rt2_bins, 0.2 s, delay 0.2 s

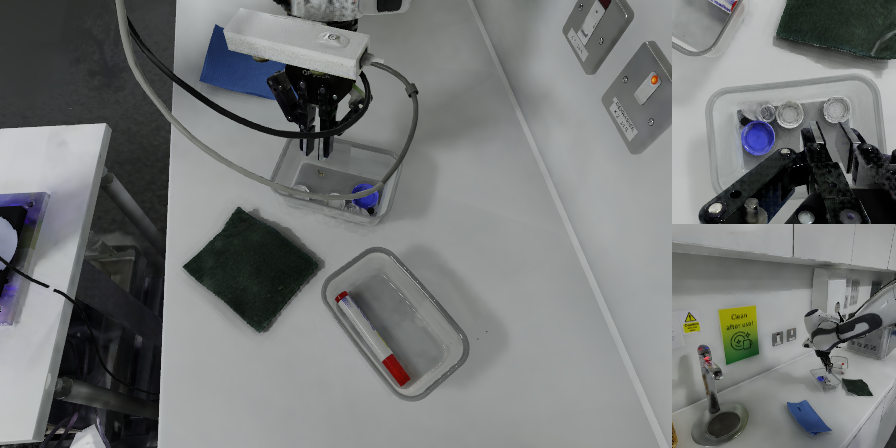R 596 4 103, -10 -35 -93, -89 44 -7, 17. Camera 598 -340 555, 3 45 -89, 100 -7 0

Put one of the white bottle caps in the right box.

0 128 128 128 128 127 128 202
